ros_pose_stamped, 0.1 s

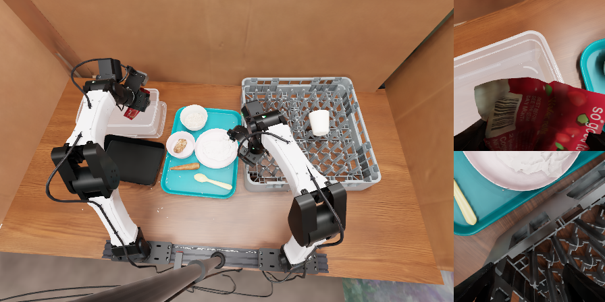R 335 -108 150, 5 8 -100, 82 -57 0, 55. L 533 320 172, 51 -7 -86, -29 -95 -10, 59. Camera 35 -36 872, 40 2 -92, 6 -100 1
right_pose: {position: {x: 0.3347, y: -0.1085, z: 0.1498}, orientation: {x: -0.885, y: -0.463, z: -0.041, w: 0.022}}
right_gripper: {position: 0.0551}
left_pose: {position: {x: 0.5328, y: 0.3205, z: 0.1719}, orientation: {x: -0.951, y: 0.156, z: -0.267, w: 0.008}}
left_gripper: {position: 0.0591}

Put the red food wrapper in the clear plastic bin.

right_pose: {position: {x: 0.3083, y: -0.0777, z: 0.1447}, orientation: {x: -0.857, y: -0.514, z: -0.037, w: 0.010}}
right_gripper: {position: 0.0495}
left_pose: {position: {x: 0.5381, y: 0.3625, z: 0.1413}, orientation: {x: -0.964, y: 0.043, z: -0.261, w: 0.023}}
left_gripper: {position: 0.0553}
